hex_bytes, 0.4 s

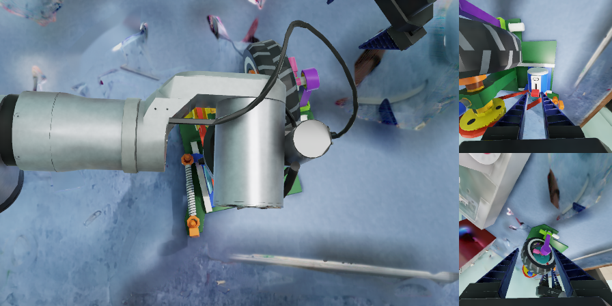R 182 661 372, -29 95 10, 60 26 -75, 74. L 23 759 190, 2 99 17, 25 16 -96, 30. Camera 858, 2 96 27, 100 -3 0

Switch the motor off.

800800800800800800480800800800800800800DA5
